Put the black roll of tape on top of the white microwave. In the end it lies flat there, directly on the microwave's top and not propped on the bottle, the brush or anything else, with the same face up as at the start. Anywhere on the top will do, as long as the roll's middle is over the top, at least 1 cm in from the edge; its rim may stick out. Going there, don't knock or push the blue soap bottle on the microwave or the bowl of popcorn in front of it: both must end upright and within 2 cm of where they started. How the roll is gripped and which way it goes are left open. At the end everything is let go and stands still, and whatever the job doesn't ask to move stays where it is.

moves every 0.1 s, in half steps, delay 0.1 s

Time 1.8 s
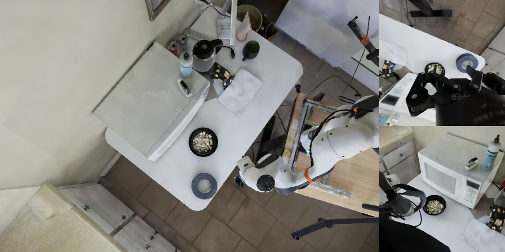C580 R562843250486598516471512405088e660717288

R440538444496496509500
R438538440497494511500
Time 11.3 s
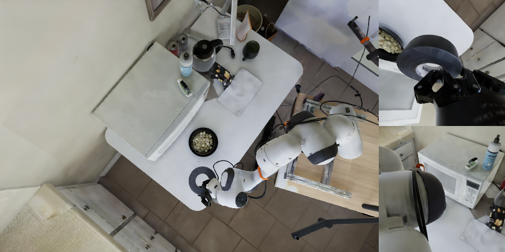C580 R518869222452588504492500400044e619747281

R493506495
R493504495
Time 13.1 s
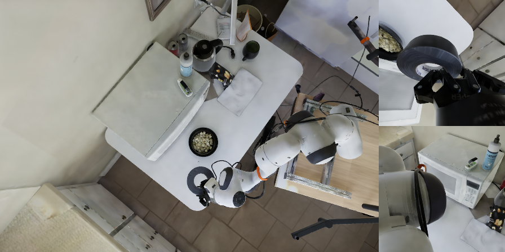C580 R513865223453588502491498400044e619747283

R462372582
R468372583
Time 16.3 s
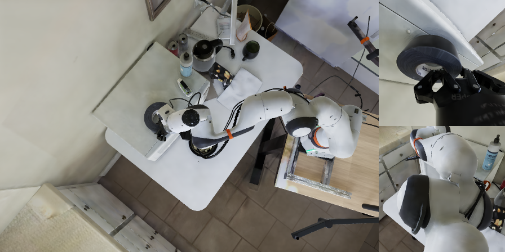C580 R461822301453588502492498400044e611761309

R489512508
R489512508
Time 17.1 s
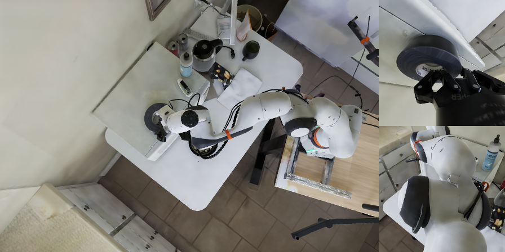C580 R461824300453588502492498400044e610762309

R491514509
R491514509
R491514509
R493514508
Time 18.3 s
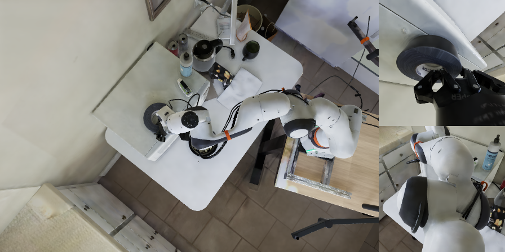C580 R460825301452587504493500400044e610763308

R501508506
R501506506
R500506504
R500506504
R500506504
R500506504
R500506504
R500506504
R500506504
R500506504
R500506504499502498540
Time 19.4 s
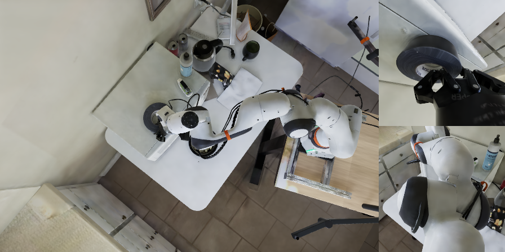C580 R460825301452587504493500400044e610763308

R500504504499502498540
R500504504499502498540
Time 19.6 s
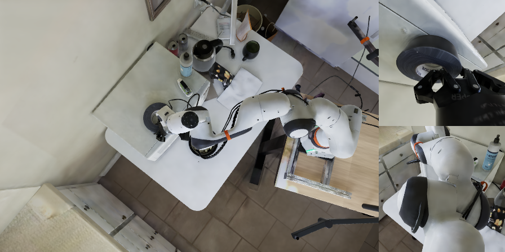C580 R460825302452587504492500400051e610763309

R502502499499502498537
R504498491499500498528
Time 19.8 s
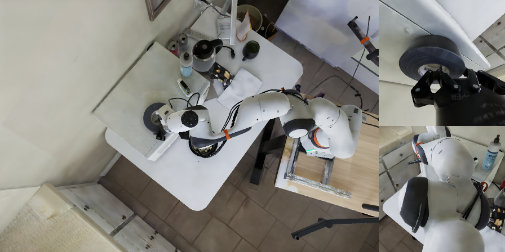C580 R459826303452587504492500400069e610764309

R505496488499500498520
R505474488499500498511
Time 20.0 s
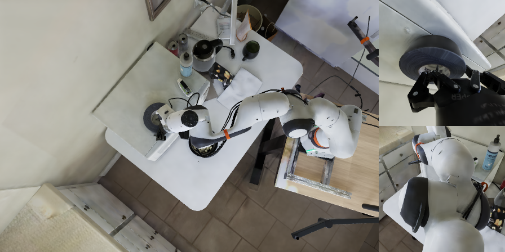C580 R459826303452587504492500400086e610764309

R505454488
R510414490
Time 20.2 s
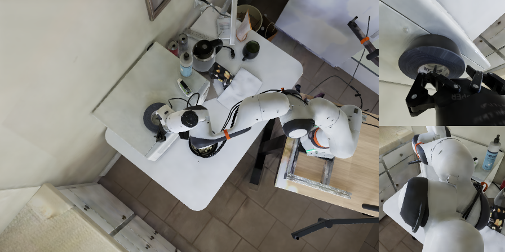C580 R459824302451587504492500400088e610764308

R519386494
R553374492
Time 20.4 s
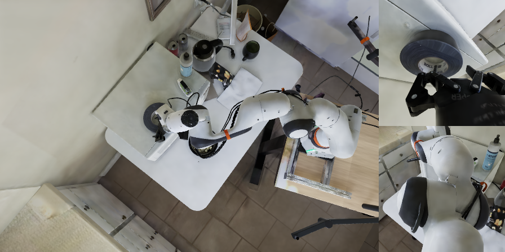C580 R458817302450586505491500400088e610762308

R583376489499498494500
R597406486498498492500
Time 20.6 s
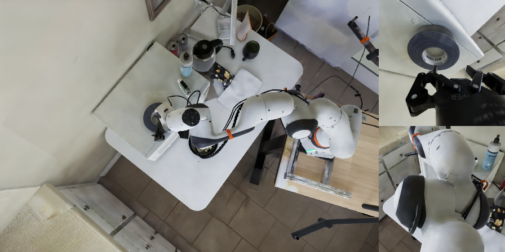C580 R459807302448585505491500400088e612758308

R604438491499498489500
R588476495501500488500
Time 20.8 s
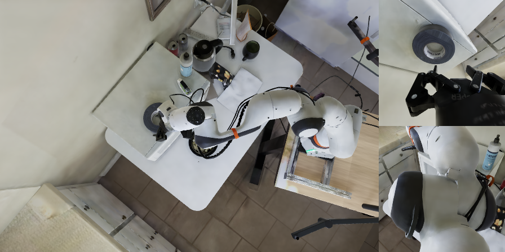C580 R464799301448585504492500400088e616751308

R571500496499500489500
R552514495499500489500
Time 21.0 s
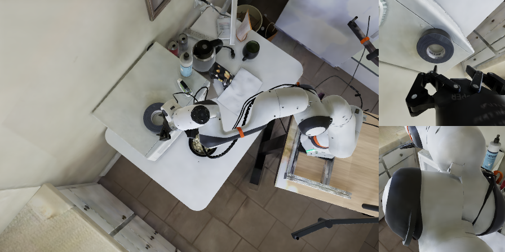C580 R467797301449586505492501400088e619747309

R540516494495500491500
R533512494496502493500
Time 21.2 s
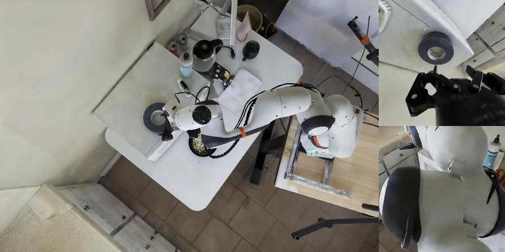C580 R468798301450586505492501400088e620746309

R531508495497502495500
R528506494
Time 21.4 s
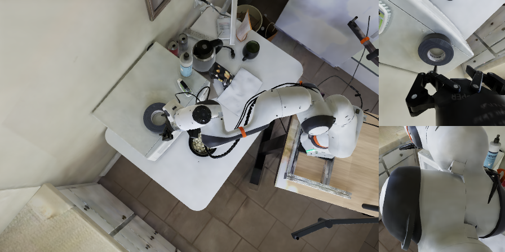C580 R469798301451587504492500400088e621745310

R523508492
R515510494
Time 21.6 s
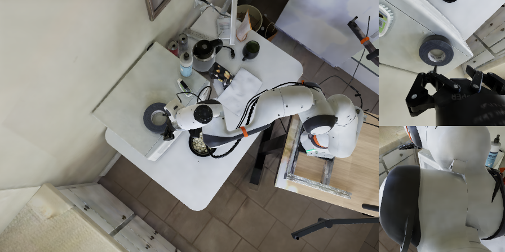C580 R471798301451587504492500400088e622744310

R507510496
R499508498
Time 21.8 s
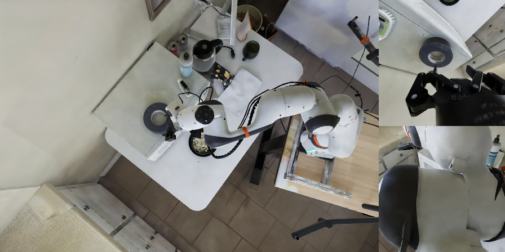C580 R473799301453588504491500400088e623743310

R496504500
R493500499
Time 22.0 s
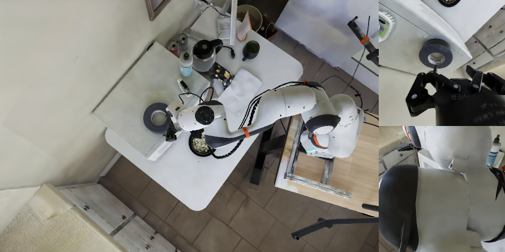C580 R473799301453588504491500400088e623743310

R494498501
R494498501
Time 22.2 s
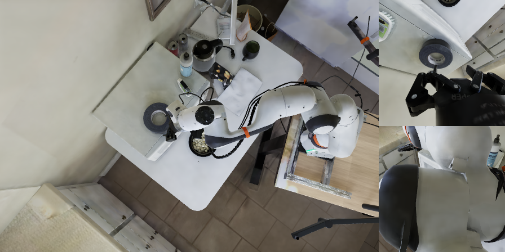C580 R473799301452588504491500400088e623743310

R494500501
R496500500
R496500500
R496500500
R496500500
R496500500
R496500500
R496500500
R496500500
R496500500
R496500500
hold
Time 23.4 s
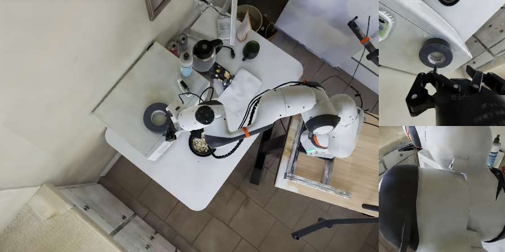C580 R473799301452588504491500400088e623743310

hold
hold
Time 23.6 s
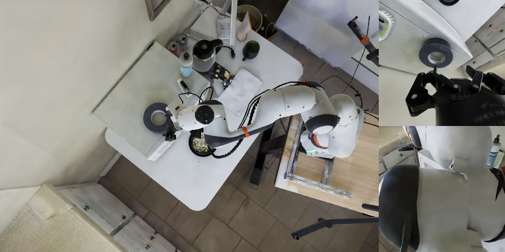C580 R472799301452588504491500400088e623743310

hold
hold
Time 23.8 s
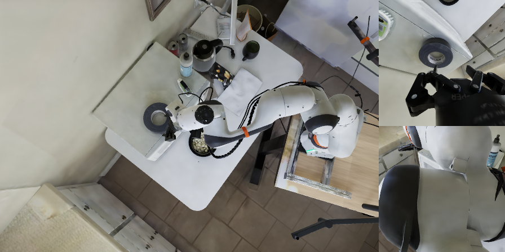C580 R472799301452588504491500400088e623743310

done
